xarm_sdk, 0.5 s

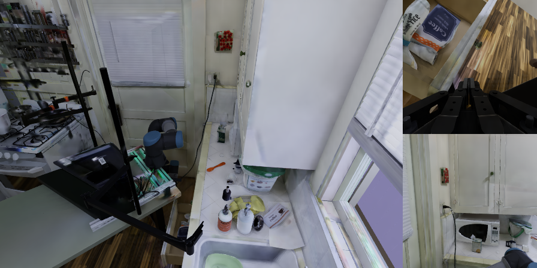R 55 -54 -375, -53 -56 -64, -85 34 41, 2. Camera -435 -1085 1055, 50 64 -58, 79 -62 0
arm.set_servo_cartesian([54.7, -54.3, -374.9, 147.6, -40.8, -89.1])
arm.set_gripper_position(17)

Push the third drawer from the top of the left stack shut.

arm.set_servo_cartesian([54.1, -60.1, -411.4, 146.3, -42.4, -85.3])
arm.set_gripper_position(15)
